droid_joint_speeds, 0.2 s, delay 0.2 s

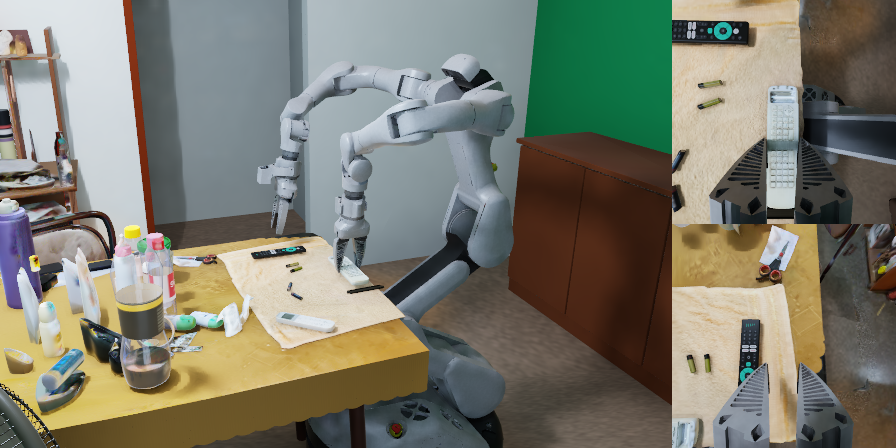R joints 35 -66 -123 -105 143 -42 -49, 504 -288 75, 21 1 -98, 1 -100 0, 53. L joints -27 27 114 -117 -87 60 2, 358 2 29, 1 -14 -99, -100 -3 -1, 55. Camera 1009 1688 827, -32 -88 -34, -94 34 0

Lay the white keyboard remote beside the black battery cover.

[0.00, 0.00, 0.00, 0.00, 0.00, 0.00, 0.00, 0.56, -0.04, -0.02, 0.06, 0.00, -0.02, -0.05, 0.00, 0.58]
